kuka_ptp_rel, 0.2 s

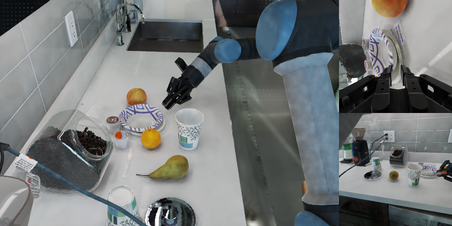R joints -241 -47 77 -93 -40 -34, 595 -407 51, 53 64 -56, -37 -43 -83, 17. Camera 357 480 666, 21 -79 -58, -97 -26 0

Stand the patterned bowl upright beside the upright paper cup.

PTP_REL {A1 -0.05, A2 0.09, A3 0.00, A4 -0.04, A5 -0.02, A6 -0.06}
GRIP(16.3)
